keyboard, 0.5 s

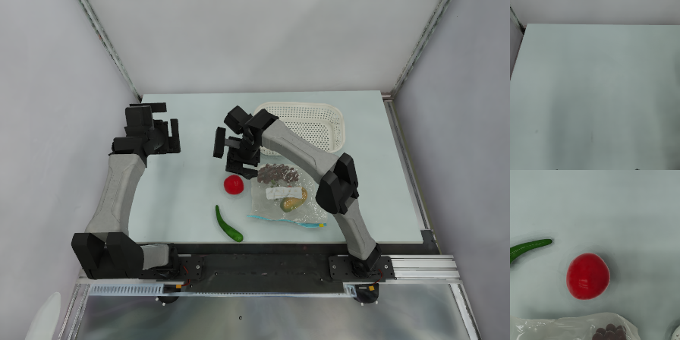R -45 809 476, -37 93 3, 3 -2 100, 73. L -308 733 515, -1 69 72, 100 0 1, 73. Camera 955, -3 87 50, 100 3 0

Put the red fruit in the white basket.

R> a1 f1 s1
